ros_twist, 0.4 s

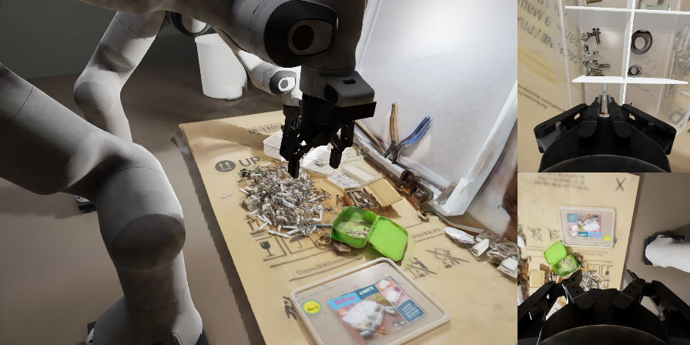R 329 -303 302, -3 1 -100, -100 1 3, 85. L 651 300 30, 0 0 -100, -88 -47 0, 11. Camera -20 -766 647, 38 76 -53, 90 -44 0

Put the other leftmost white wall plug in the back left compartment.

right_twist: {linear: {x: 0.000, y: 0.000, z: 0.000}, angular: {x: 0.00, y: 0.00, z: 0.00}}
right_gripper: {position: 0.085}
left_twist: {linear: {x: -0.002, y: -0.003, z: 0.148}, angular: {x: 0.00, y: 0.01, z: 0.09}}
left_gripper: {position: 0.011}
